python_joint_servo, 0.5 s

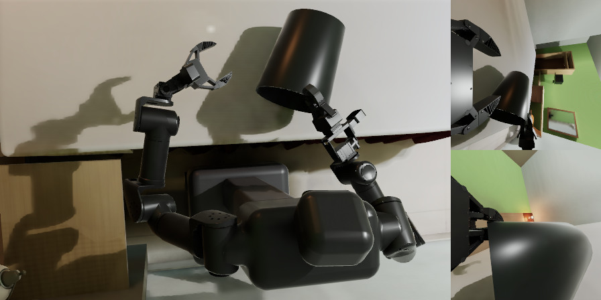R joints 30 -31 11 -130 -121 4 2, 392 -120 849, 86 50 -1, -13 19 -97, 11. L joints -9 33 -8 -99 23 14 -53, 506 135 832, 44 -87 -21, -89 -45 0, 94. Camera 314 363 2147, -7 -16 -99, -5 -99 16
right.servo_j([0.531, -0.542, 0.189, -2.270, -2.116, 0.077, 0.037])
right.gripper.move(0.011)
left.servo_j([-0.161, 0.577, -0.145, -1.719, 0.398, 0.251, -0.933])
left.gripper.move(0.094)

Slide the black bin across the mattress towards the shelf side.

right.servo_j([0.501, -0.484, 0.260, -2.233, -2.084, 0.074, 0.082])
right.gripper.move(0.000)
